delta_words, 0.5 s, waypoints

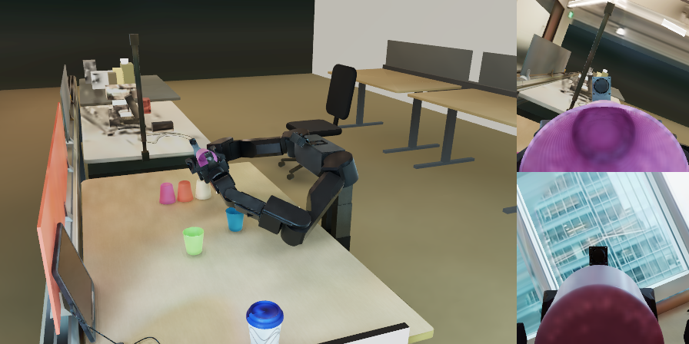R -221 593 1798, 13 -45 -88, -87 38 -32, 90. L -203 585 1751, -45 -31 84, 87 -37 33, 76. Base. Camera 878, 0 34 94, 100 0 0

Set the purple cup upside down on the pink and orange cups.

R left 1 up 2 tipaway 0 close 15 L right 0 tipaway 0 close 5 B500500500
